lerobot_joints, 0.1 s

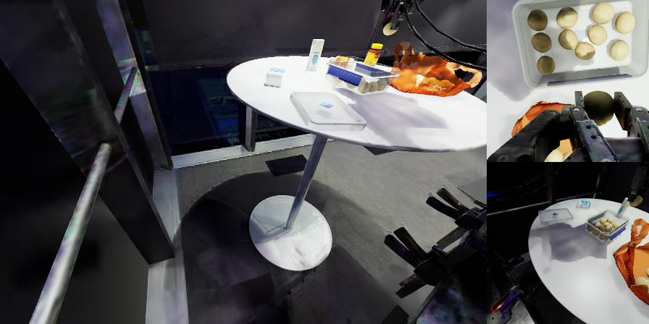R joints -12 37 -17 -68 13 104 80, 679 -286 190, 3 0 -100, 95 -30 3, 36. Camera 300 522 226, 63 -44 -64, -54 -84 4
{"j1.pos": -12.0, "j2.pos": 37.3, "j3.pos": -17.0, "j4.pos": -68.2, "j5.pos": 12.7, "j6.pos": 103.9, "j7.pos": 79.8, "grip.pos": 40}

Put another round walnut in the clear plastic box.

{"j1.pos": -11.9, "j2.pos": 43.8, "j3.pos": -15.3, "j4.pos": -61.2, "j5.pos": 12.4, "j6.pos": 102.5, "j7.pos": 78.2, "grip.pos": 0}
